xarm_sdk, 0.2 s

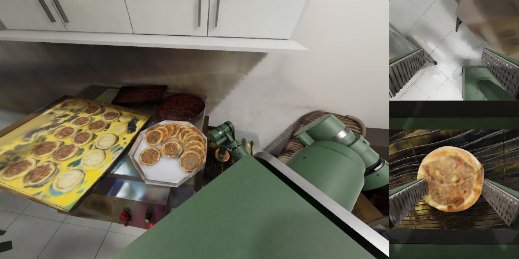R 407 -497 10, 9 -15 -98, -51 84 -18, 83. L 446 430 268, 30 -2 -95, -1 -100 2, 85. Base. Head -36 45. Camera 99 -35 792, 57 -42 -71, -59 -81 0
right.set_servo_cartesian([407.3, -497.0, 10.2, -169.7, 0.1, -148.9])
right.set_gripper_position(832)
left.set_servo_cartesian([445.7, 430.2, 268.2, 178.8, -17.6, 0.1])
left.set_gripper_position(850)
base.move(0.0, 0.0, 0.0)
head.move(-35.9, 44.9)

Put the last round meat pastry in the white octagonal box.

right.set_servo_cartesian([416.3, -512.9, 10.5, -169.7, 0.1, -148.9])
right.set_gripper_position(849)
left.set_servo_cartesian([445.8, 430.1, 268.2, 178.7, -17.6, 0.1])
